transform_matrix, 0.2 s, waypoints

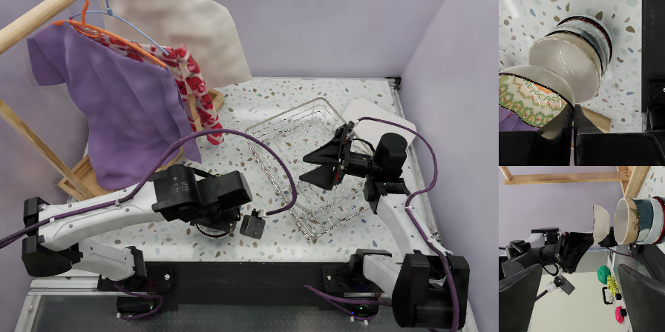R 218 -138 263, 27 96 -5, -3 -4 -100, 86. L 120 89 221, 26 -21 -94, -92 25 -31, 3. Camera -164 0 952, 48 0 -87, 0 -100 0
right matrix: 0.962 -0.030 0.271 0.218 -0.272 -0.040 0.961 -0.138 -0.018 -0.999 -0.047 0.263; gripper: 0.086
left matrix: -0.297 -0.919 0.258 0.120 -0.946 0.247 -0.208 0.089 0.127 -0.306 -0.944 0.221; gripper: 0.003

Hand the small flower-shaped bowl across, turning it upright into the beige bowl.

right gripper: 0.087
left matrix: -0.323 -0.907 0.271 0.120 -0.946 0.304 -0.112 0.100 0.019 -0.293 -0.956 0.222; gripper: 0.000
